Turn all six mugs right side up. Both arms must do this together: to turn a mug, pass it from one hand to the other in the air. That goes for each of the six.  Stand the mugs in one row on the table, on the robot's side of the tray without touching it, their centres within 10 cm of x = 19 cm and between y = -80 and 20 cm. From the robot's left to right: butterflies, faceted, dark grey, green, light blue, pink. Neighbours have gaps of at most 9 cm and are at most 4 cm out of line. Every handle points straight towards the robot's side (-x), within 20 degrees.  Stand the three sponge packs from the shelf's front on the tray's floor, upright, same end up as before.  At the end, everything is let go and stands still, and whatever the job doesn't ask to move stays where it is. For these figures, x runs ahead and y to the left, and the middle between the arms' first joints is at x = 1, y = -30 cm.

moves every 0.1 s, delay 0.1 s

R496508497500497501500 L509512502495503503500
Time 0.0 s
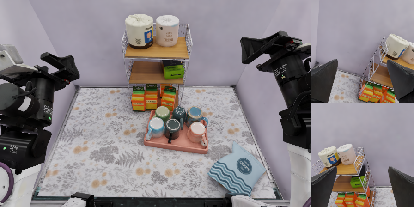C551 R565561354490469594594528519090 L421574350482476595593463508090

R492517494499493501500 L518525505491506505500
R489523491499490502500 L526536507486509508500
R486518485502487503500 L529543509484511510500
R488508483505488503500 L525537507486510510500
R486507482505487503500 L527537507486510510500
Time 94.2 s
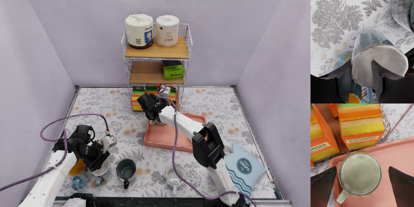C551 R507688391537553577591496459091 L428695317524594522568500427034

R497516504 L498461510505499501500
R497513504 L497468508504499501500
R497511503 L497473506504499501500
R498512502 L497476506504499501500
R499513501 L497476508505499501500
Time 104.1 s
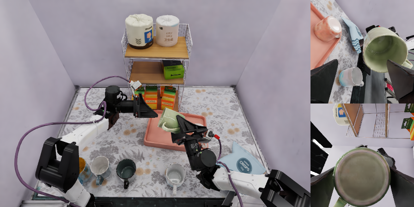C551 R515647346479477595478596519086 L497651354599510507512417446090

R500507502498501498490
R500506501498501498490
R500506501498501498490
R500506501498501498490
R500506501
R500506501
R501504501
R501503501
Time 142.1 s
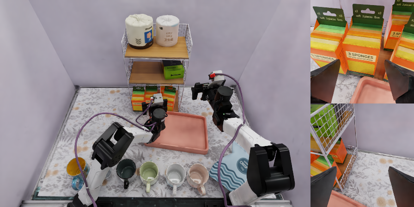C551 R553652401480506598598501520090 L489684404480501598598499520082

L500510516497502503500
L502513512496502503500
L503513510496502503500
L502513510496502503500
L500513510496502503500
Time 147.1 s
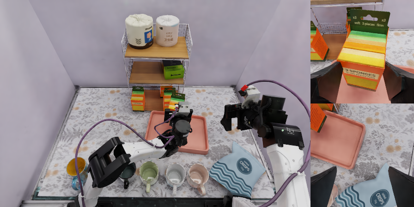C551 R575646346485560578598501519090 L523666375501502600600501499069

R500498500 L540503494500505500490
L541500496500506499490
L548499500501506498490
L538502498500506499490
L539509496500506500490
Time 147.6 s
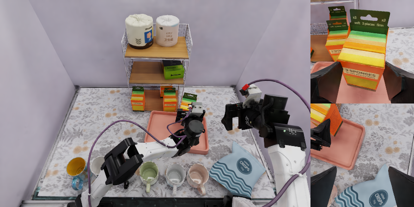C551 R575645346484560579598500520090 L536668376505501600600501495069

L540514495499507501490
L545515497500507499490
L537513495500507500490
L525518493500506500490
L515518492500504499490
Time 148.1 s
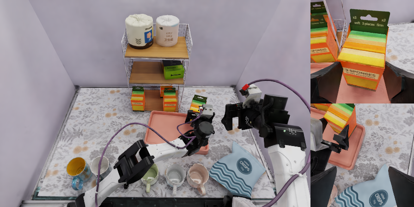C551 R575645346484560579598500520090 L548675377510502599599503490069

L511515493501503498490
L511513493501503497490
L511511493501503496490
L510508492502503496490
L509506492502502496490
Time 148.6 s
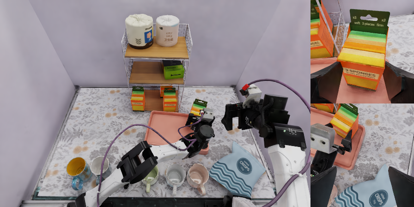C551 R575645346484560579598500520090 L550682377511504599599505489068

L508506492502502496490
L507507492501502496490
L507508491501502496490
L507507491501502497490
L506506491501502497490
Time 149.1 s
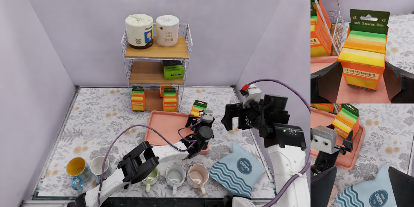C551 R575645346484560579598500520090 L550684378511503599599504489068

L506506491501502497490
L506504491501502497490
L506503491501502497490
L506504491501502498490
L505504492
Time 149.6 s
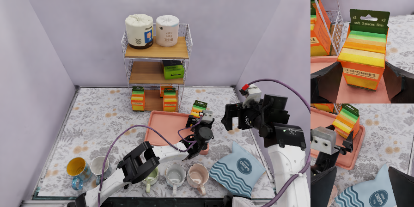C551 R575645346484560579598500520090 L551685377512503599599503488068

L504502494
L502500498
hold
hold
hold
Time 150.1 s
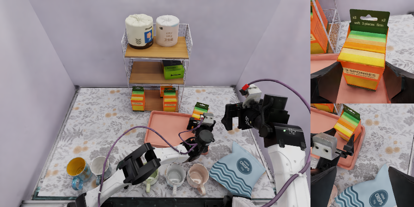C551 R575645346484560579598500520090 L552686375513502599599501487068

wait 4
R505499500 L500499500500500500523
R511498500 L500500500500500500523
R517496500 L499496493500500500522
R520494499 L498493487
R504496498500497500500 L496488477
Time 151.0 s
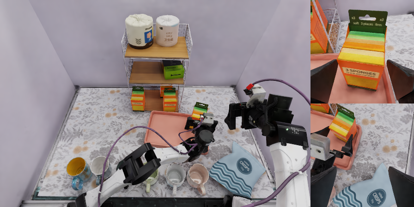C551 R580645347487560579599501516090 L552686375513502599599502487090

R487499497500496500500 L494478468
R476502497500495500500 L486458471500499497500
R475503496500497500500 L475437479500496494500
R486504496 L474436491501495492500
R494504496 L468444507500493493500
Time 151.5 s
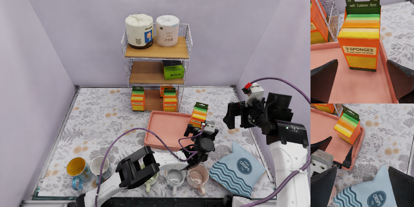C551 R576644347482559578598501521090 L550686365517506598598506483090

R499503498 L463461520498492497500
R501503498 L456476529495491501500
R500503498 L462484525495492502500
R499503498 L463483524495493501500
R499503498 L465484522496495500500
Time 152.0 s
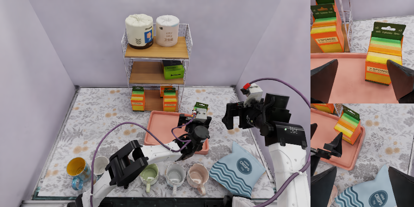C551 R576644347483559579598501520090 L539676373508507599600501492090

R499502498 L461485525495495500500
L469485519496496500500
L466490522496495499500
L467495522497496499500
L465500523496496499500
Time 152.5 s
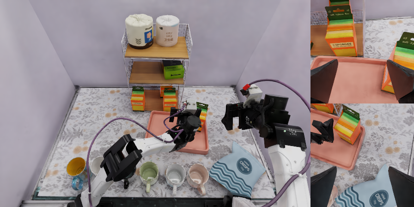C551 R575645346484559579598501519090 L529677382502513599600502497090

L470496518497496499500
L473500519498496499500
L479503516499497498500
L481508515
L482511515499498498500
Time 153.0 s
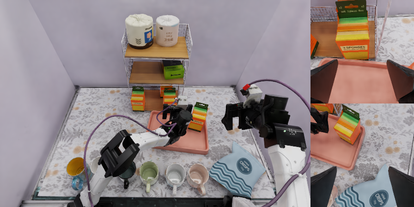C551 R575645346484559579598501519090 L521682389499517599600503501090

L486507511
L491509509
L496513505
L497517504
L496518504
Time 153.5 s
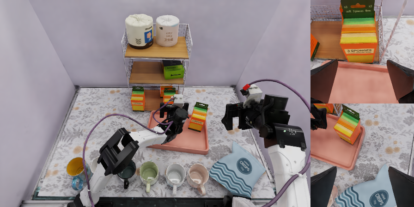C551 R575645346484559579598501519090 L518685393498517598600501502090

L495515505
L494511506
L494510506
L493510506
L494508504
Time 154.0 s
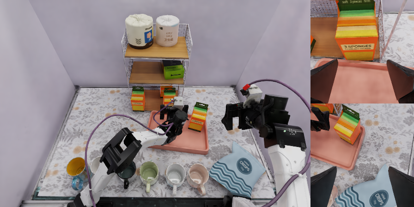C551 R575645346484559579598501519090 L518689394499518598600501501090

L494506503
L494503503
L494503502
L493503502
L493503502
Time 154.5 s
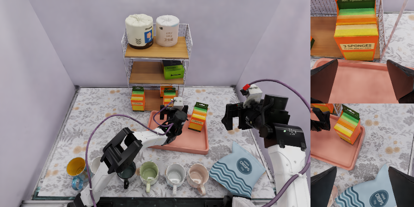C551 R575645346484559579598501519090 L518690394499518598600501501090

L494503502
L495501502
L498500501
hold
hold
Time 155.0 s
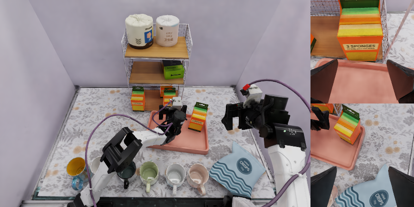C551 R575645346484559579598501519090 L517691395498518598600501502090

hold
L499500501506499501500
L498500503512498501500
L499500508511499501500
L501498514508500501500
L502491518505501501500
L501483522504500499500
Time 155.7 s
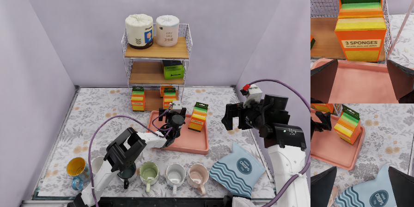C551 R575645346484559579598501519090 L516696396497511599600502503090

L503480523504501499500
L504482519503501499500
L505488514
L506493512
L505494512
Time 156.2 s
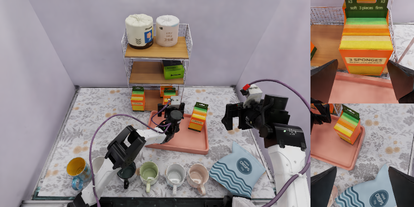C551 R575645346484559579598501519090 L515692403494508600600499506090

L504493512
L503493513
L504493510
L505493507
L505494504
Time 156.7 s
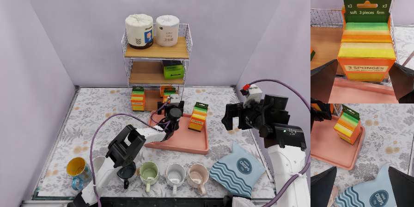C551 R575645346484559579598501519090 L514692406494507600600499506090

L506494503
L506494503
L505493503
L505494502
L503496501
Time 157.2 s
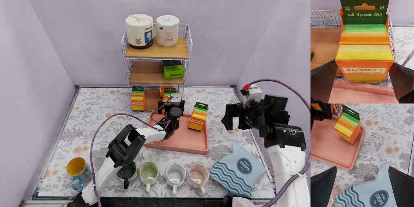C551 R575645346484559579598501519090 L515692407495508600600500505090

L501498501
hold
hold
hold
hold
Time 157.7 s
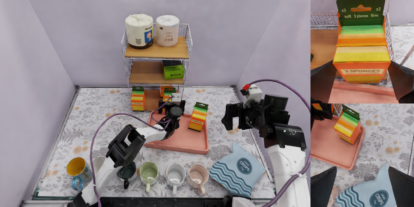C551 R575645346484559579598501519090 L516691407497508600600502503090

L499498500501499499460
L500499500501499499460
L500498500501499499460
L500499500500499499460
L500499500500499499460
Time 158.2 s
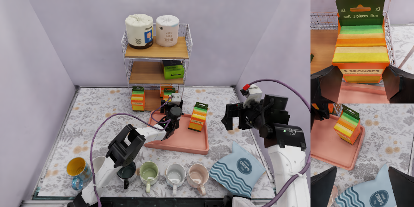C551 R575645346484559579598501519090 L516691407497508600600502503065

L501499500500499499460
hold
hold
L500493501
L500485503
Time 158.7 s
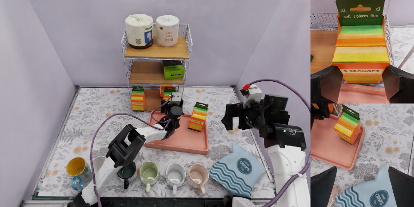C551 R575645346484559579598501519090 L516691407497508600600501503065

L500474500
L498467497
L494467486
L492461476
L490457467503500497490
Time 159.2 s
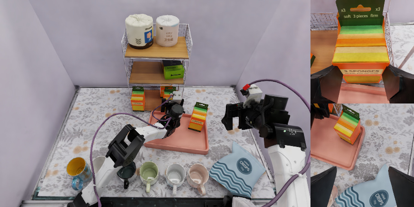C551 R575645346484559579598501519090 L516690407496511599600505504065

L488458462504500496490
L495464458504501496490
L501469457504502496490
L507472459504503496490
L508473460504504495490
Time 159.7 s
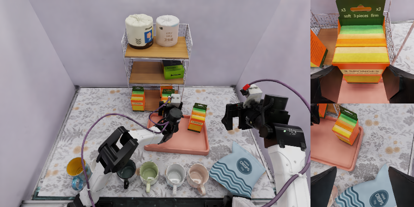C551 R575645346484559579598501519090 L513683395497511599600506503065

L514473460504506495490
L519474458504507495490
L516475468504506494490
L518484468503506495490
L517493469503507495490
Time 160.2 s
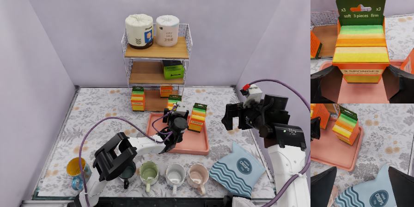C551 R575645346484559579598501519090 L520680382505510599600505494065

L518498468502507495490
L512504476502505495490
L508505483503503495490
L502507491503501495490
L499512494502501496490
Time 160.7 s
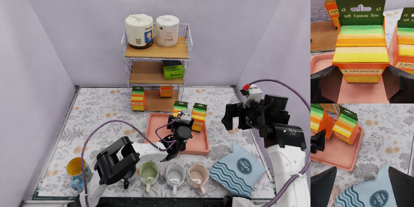C551 R575645346484559579598501519090 L526683374512509599599504487064

L498516495
L498518496
L498516496
L499514496
L498514496
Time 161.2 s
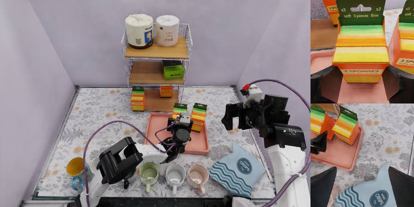C551 R575645346484559579598501519090 L526687373513508599599502487064

L498514495
L498512495
L498509495
L498506496
L498505496
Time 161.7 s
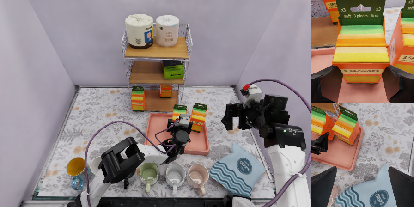C551 R575645346484559579598501519090 L526689373513507599599502487064

L498505496
L498506495
L498505496
L499502498
hold
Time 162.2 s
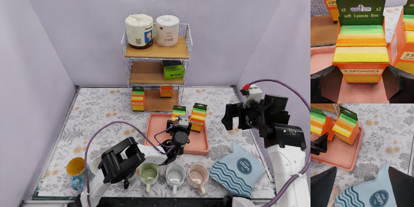C551 R575645346484559579598501519090 L525691373513507599599501487064

hold
hold
L500500499500500500527
L501500499500500501527
L500500499500500501526
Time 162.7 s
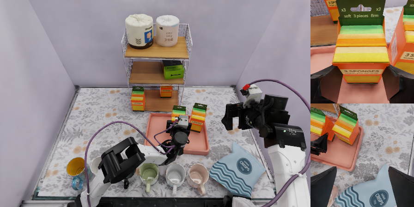C551 R575645346484559579598501519090 L525691373513507599599501487076

hold
hold
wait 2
L499499492
L498497485
L496495475
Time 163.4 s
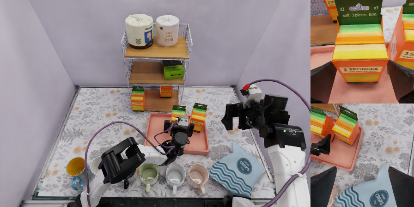C551 R575645346484559579598501519090 L525692372513508599599502487090

L495487469
L486479471499500497500
L478474476497501495500
L465478488493502496500
L458487495488503498500
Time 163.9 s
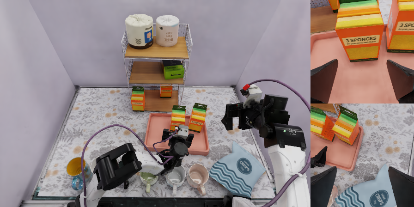C551 R575645346484559579598501519090 L521693359516512598598505483090

L468495501489503499500
L466505507487504501500
L466511508485507502500
L460517508483509504500
L463514518484508502500
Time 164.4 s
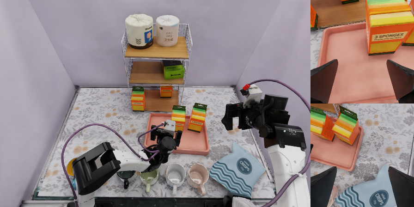C551 R575645346484559579598501519090 L507692360519525595598503480090

L474511522487507500500
L484513522490507500500
L490513517491507500500
L497510516494506500500
L501509516496505500500
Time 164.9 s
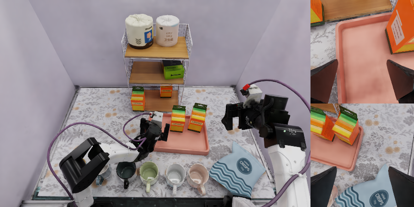C551 R575645346484559579598501519090 L496697368522538590597501476090

L504507516498503500500
L505502516
L504497517
L504495518
L503495518
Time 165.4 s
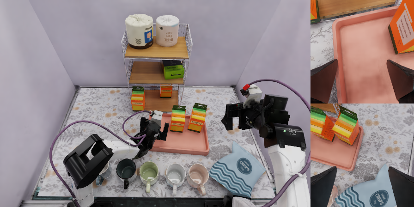C551 R575645346484559579598501519090 L496701371524541588596501473090

L503496518
L503494515
L503492513
L503490511502501498500
L503490511502501498500
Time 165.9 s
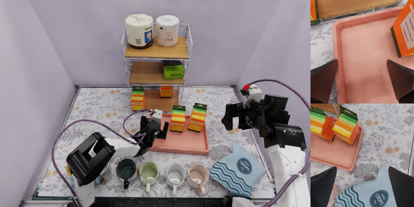C551 R575645346484559579598501519090 L496703373524542587596502473090

L503490511502501498500
L503490511503501498500
L502492509
L501496505
L501499502
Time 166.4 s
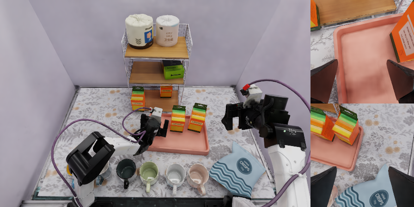C551 R575645346484559579598501519090 L496701375525540588596501472090

hold
L501498501
hold
hold
hold
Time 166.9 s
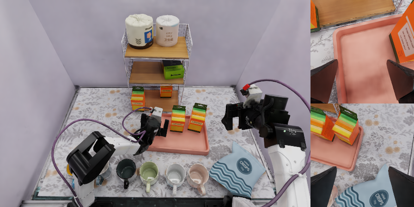C551 R575645346484559579598501519090 L497700376526540588596500472090

hold
hold
L502503506499500501460
L504505513499500501460
L507510522498500501460
L508516526497501502460
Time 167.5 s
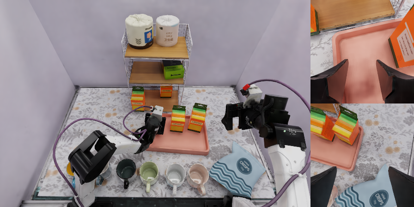C551 R575645346484559579598501519090 L498700379526539588596500472050

L508519527496501502460
L509519526495502503476
L508516522495502503500
L507514519495502503500
L503512509496502503500
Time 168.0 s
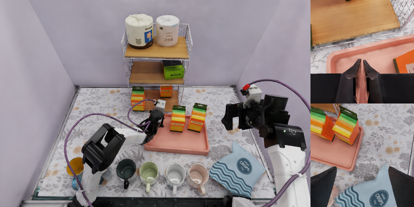C551 R575645346484559579598501519090 L502704391525539588596499473005

L501511506496502503500
L499510504496502503500
L500508507497501503500
L499507508497501502500
L499508504497501503500
